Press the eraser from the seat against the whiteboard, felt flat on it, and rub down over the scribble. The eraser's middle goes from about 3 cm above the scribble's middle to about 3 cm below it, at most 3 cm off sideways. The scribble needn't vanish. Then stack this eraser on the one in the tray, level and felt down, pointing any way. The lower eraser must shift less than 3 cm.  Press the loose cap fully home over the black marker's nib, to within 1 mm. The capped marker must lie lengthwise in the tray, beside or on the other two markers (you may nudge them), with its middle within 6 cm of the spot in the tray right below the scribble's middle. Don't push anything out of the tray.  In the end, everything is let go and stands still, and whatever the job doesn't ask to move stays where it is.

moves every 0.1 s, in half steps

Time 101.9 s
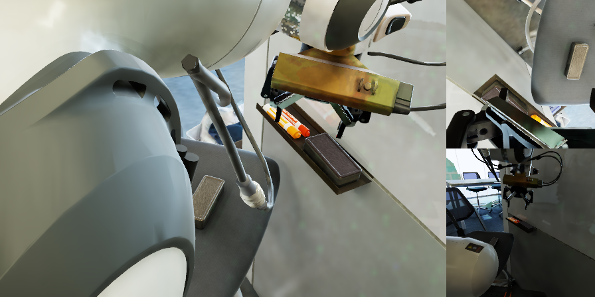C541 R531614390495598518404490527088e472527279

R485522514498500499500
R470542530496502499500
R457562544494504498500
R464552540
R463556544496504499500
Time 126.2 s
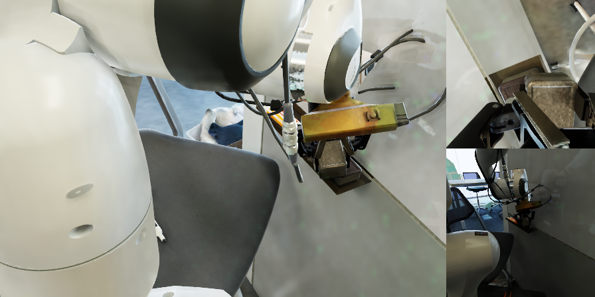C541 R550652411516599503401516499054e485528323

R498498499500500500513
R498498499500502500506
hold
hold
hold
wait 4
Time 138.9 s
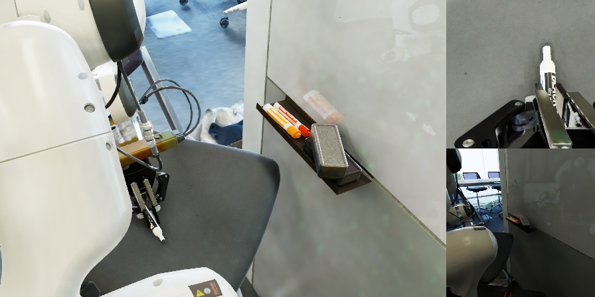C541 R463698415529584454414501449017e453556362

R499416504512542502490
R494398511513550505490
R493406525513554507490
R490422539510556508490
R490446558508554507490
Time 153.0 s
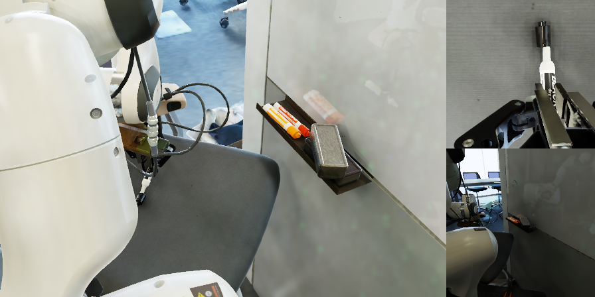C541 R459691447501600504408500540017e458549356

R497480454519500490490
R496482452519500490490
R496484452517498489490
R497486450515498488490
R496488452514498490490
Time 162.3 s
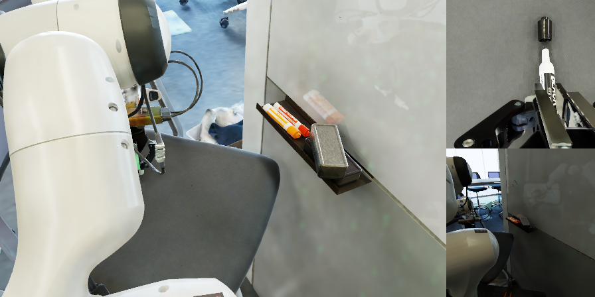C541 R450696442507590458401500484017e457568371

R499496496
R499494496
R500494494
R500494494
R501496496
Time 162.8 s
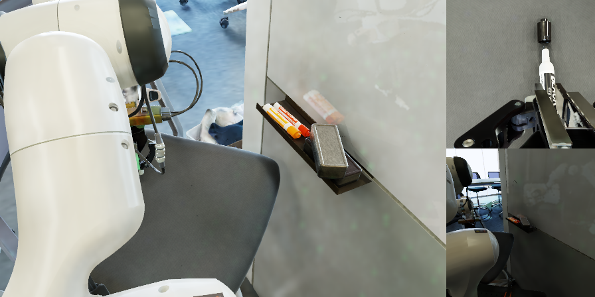C541 R450696441507590457401500484017e458569371

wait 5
R501500496
R502500494
R501500490
R502502488
R503502484
R505502480
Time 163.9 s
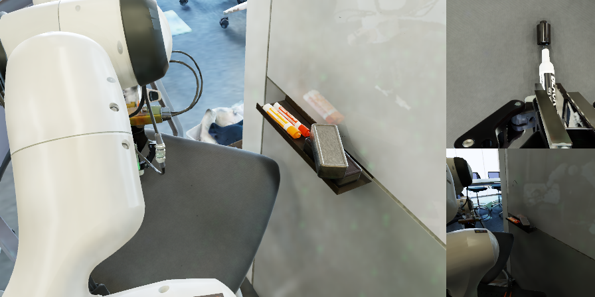C541 R450696441507590456401500485017e458569371

R504500482
R503500486
R504498489
R503496491
R503496491
R503496491
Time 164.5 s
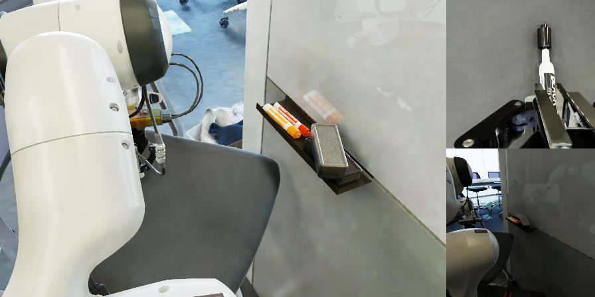C541 R450696439507589455401500485017e458568371

R502494494
R501494498
R500496500
hold
hold
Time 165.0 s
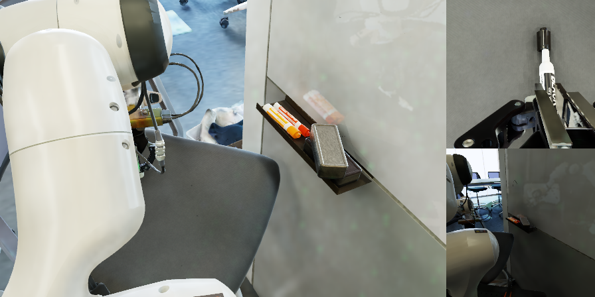C541 R450695439506590456401500485017e458567370

hold
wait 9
R501504496
R503504492
R502506488498500499490
R503506484
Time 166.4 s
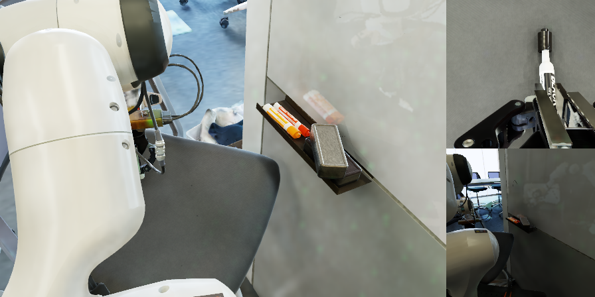C541 R450696438507589456401500484017e458566370

R503506484
R503504486
R502504482
R504506478498500499490
R503504480
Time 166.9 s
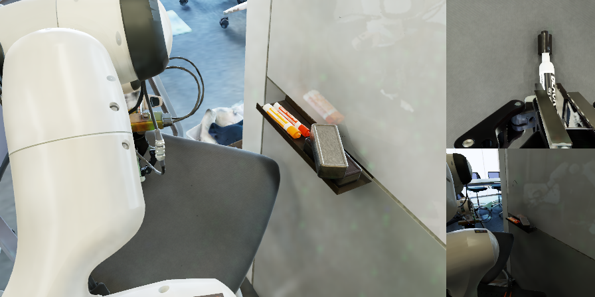C541 R451696436507589455401500484017e458566370

R502504482
R501504485
R501504485
R502502488
R502502488
R501502490
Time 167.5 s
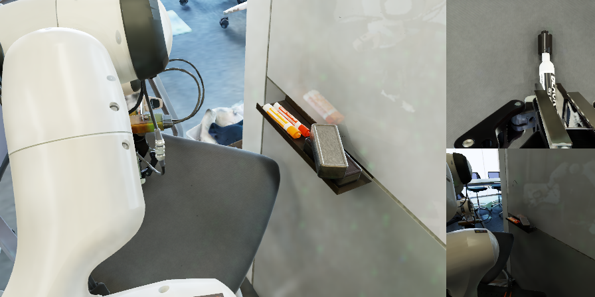C541 R451697435507589455401500484017e458566370

R500502494
R499502496
hold
hold
hold
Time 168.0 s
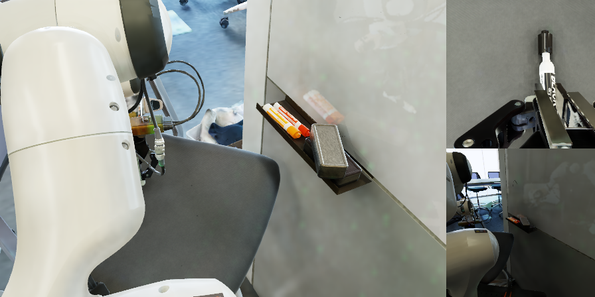C541 R451697434508589455401500484017e458565369

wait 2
R500492500
R501484496
R502484494
R503484492
R503482492506500500490
R503480492510500501490
R501476490516500502490
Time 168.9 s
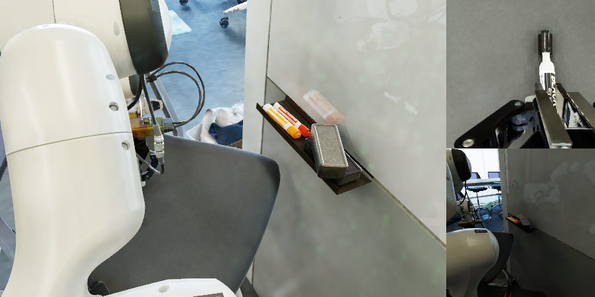C541 R451697433507590458401500484017e458562367

R502474488518500502490
R503472484522502504490
R504472482524502504490
R505470480525502502490
R504470476525502502490
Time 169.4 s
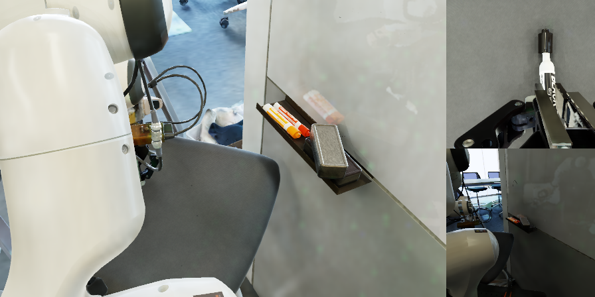C541 R451695433505596472401501484017e460553361

R505470474525502502490
R506468470522502504490
R507468469522502504490
R508468465520502503490
R508468460520502503490
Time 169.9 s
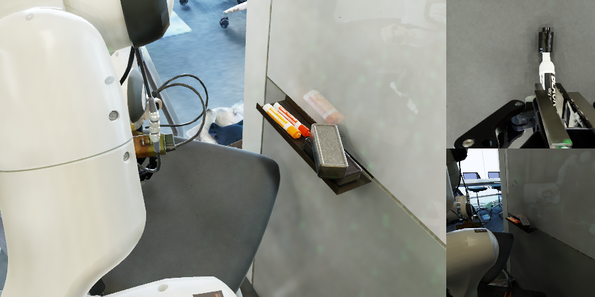C541 R451693432503599490401501484017e461546354

R508468458520502503490
R509468457520502503490
R509468463520502503490
R510470461516504502490
R510470459514504503490
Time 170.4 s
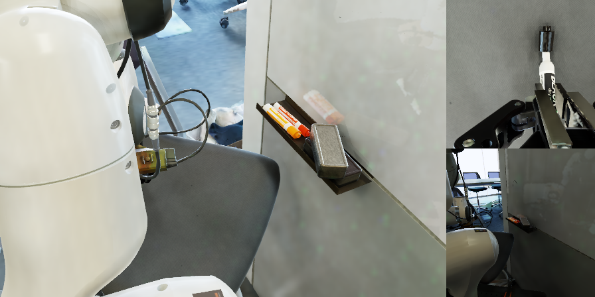C541 R452691430500600507401501483017e462541348

R511472457512504502490
R509474457508504503490
R510476455504504501490
R510476455501504503490
R511478451
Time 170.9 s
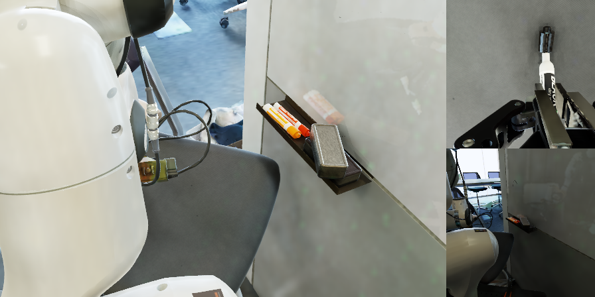C541 R452689429499599517401502483017e463539346

R512478447494504500490
R512478443491504501490
R513480439489504500490
R514480437489504500490
R513482434489504500490
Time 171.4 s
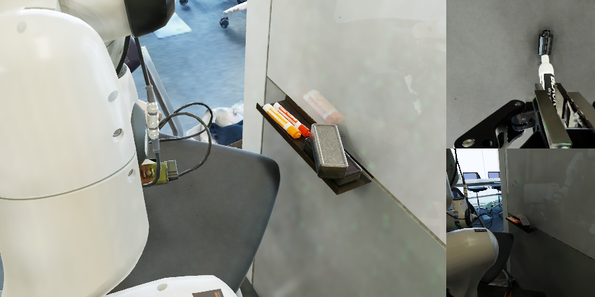C541 R452688428499598519401502483017e464538344

R514482431489504500490
R515484429487504500490
R514484431487504500490
R513486434487504500490
R514488437487504500490
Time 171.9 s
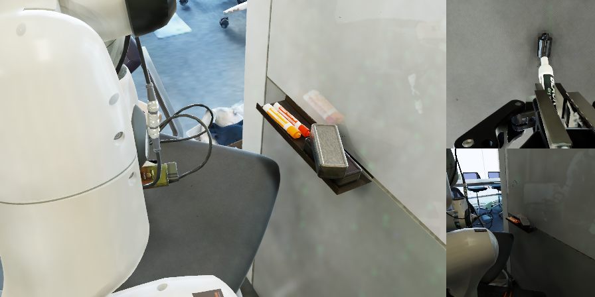C541 R452687426498598520401502483017e464537343

R513488439487504500490
R513488439487504500490
R513488439485504499490
R513490439485504499490
R513490441485504499490
R512492449487504500490
R510492459490504499490
R507494469492502499490
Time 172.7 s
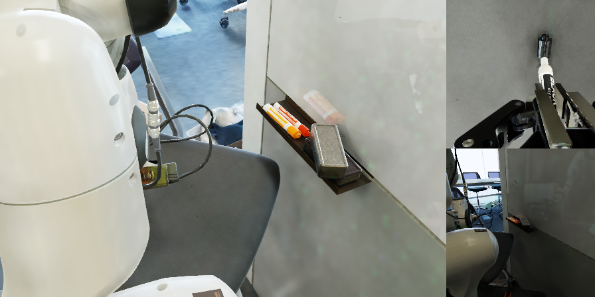C541 R452687426498598520401502483017e464537343

R506496479494502500490
R505498487
R503500497496502499490
R501496503
R501494509498502499490
R500486511
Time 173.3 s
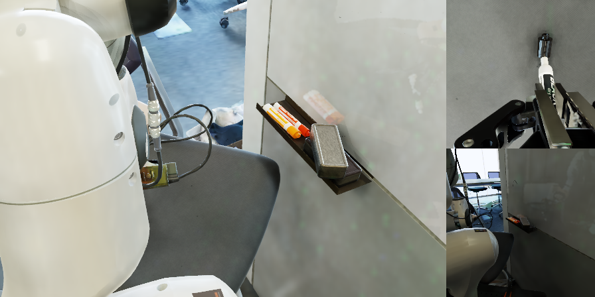C541 R452687426499598520402502482017e464537343

R500480513
R500474517
R498468523
R498468529
R497466533
R495464538
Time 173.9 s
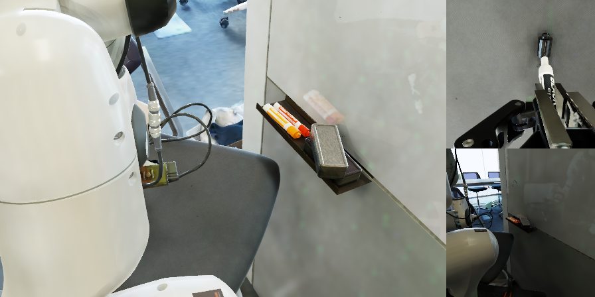C541 R452687426499598519402502482017e464537343

R495464537
R495464537
R495462537
R495462537
R496462535
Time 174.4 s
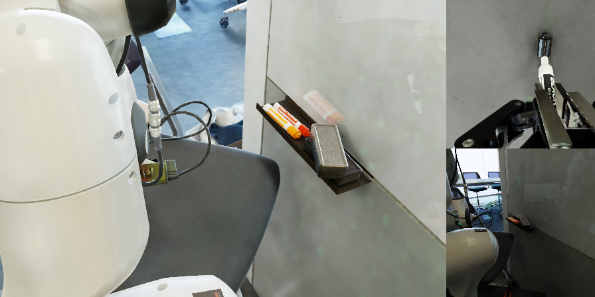C541 R452687427499598517402502482017e464537343

R496462535
R496462535
R497462533508500503490
R497462533510500501490
R495462532510500501490
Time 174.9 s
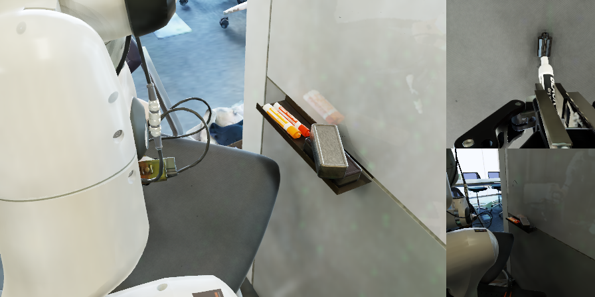C541 R452688427500599515401502483017e464537344

R495462532510500501490
R497468527508500501490
R499474521506500502490
R498482516
R500488511502500501490
R502496507500500500490
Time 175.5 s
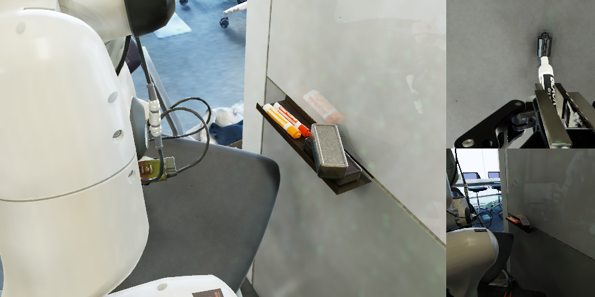C541 R452688427500599515401503484017e464537344

R501502503496500499490
R501504504492498499490
R502506507487498500490
R501508509483496500490
R501508509483496500490
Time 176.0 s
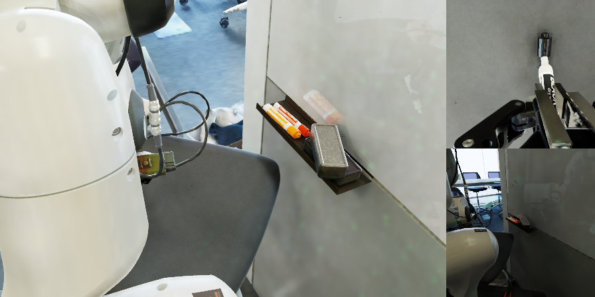C541 R452688427501600509401503484017e463538345

R501510509483494500490
R500510511482494502490
R500512511482494502490
R500514511482494502490
R500514513481496500490
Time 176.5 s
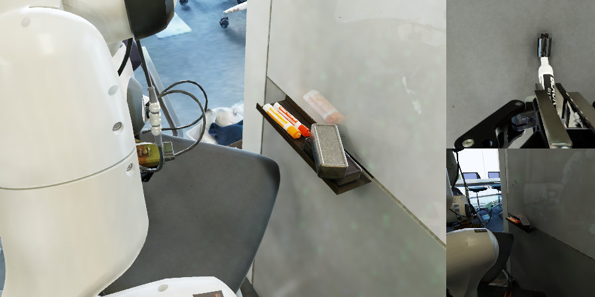C541 R452689428503600498401503483017e463540348

R500516513481496500490
R499518515480496501490
R499520515482496502490
R499522515482496502490
R499524515482496502490
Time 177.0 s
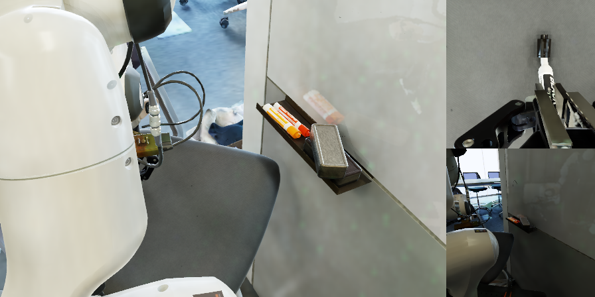C541 R452690429505599488402503483017e462543352

R498526516480496501490
R498528516480496501490
R498530516480496501490
R498532516480496501490
R498532516480496501490
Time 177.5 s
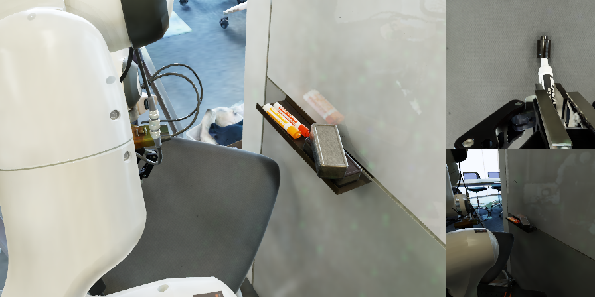C541 R451690429508597477402504482017e461547356

R498534516480496503490
R500536517480496503490
R500540519482496504490
R498538516486496504490
R499538515490496505490
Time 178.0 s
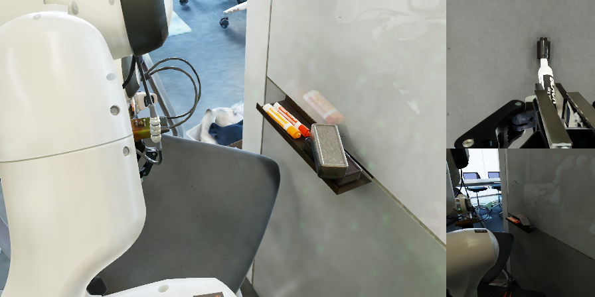C541 R451691431510594468402504482017e460552360

R499536510494496506490
R500536506494496506490
R501536503495496507490
R499536502495496507490
R499536502495496507490
R499536502495496507490
R500536506495496507490
R499536510495496507490
R499538515495496507490
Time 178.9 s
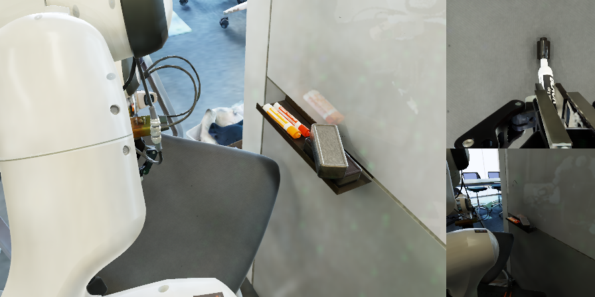C541 R451691432510594468402504482017e460553361

R498538516495496507490
R498538518495496507490
R497538520495496507490
R497540520495496507490
R497540520495496507490
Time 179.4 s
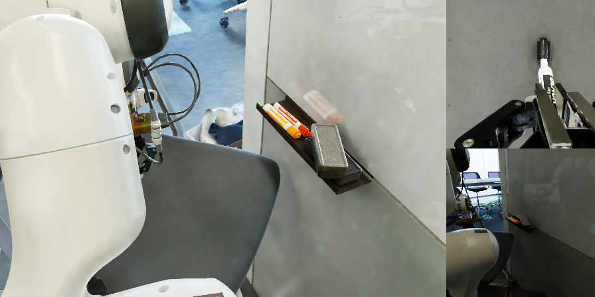C541 R451691434510594468402504482017e460554362

R497540520495496507490
R495540520495496507490
R496540518495496507490
R497542516495496507490
R496542511495496507490
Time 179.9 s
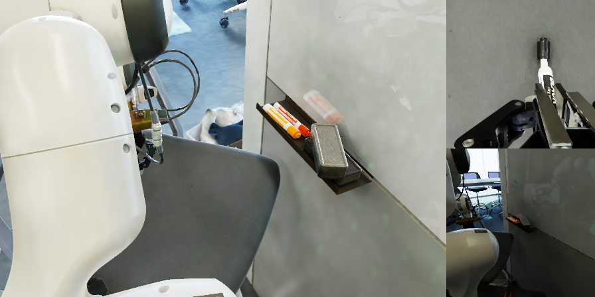C541 R451691437510594468402505483017e459556363

R498542506495496507490
R497542501495496507490
R498542499494496506490
R498542499494496506490
R498542499494496506490
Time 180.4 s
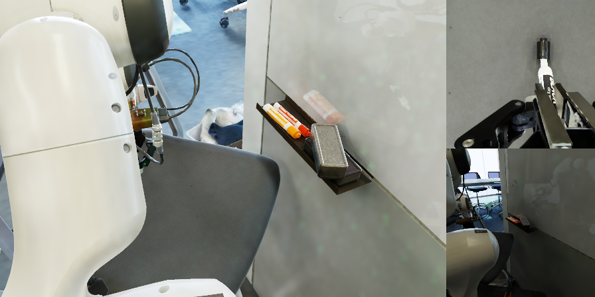C541 R451691438510594468402504482017e459557364

R499542497495496507490
R498540493496498505490
R500536489
R499530485
R500524483
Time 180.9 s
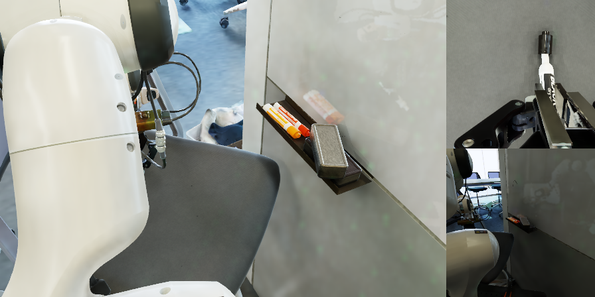C541 R451694440508594467402502480017e460560366

R500516483
R499512485
R498506487
R500504489
R500504489
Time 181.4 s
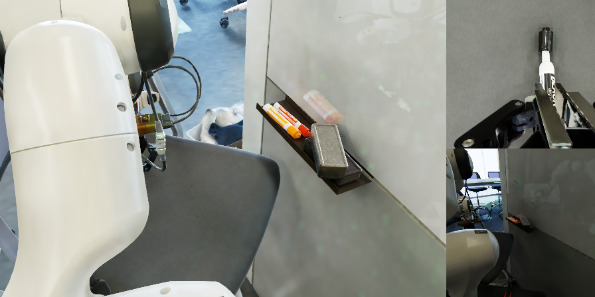C541 R450696439508594466402501481017e460560367

R500502489
R501500490
R501498492
R499494496
R499492497
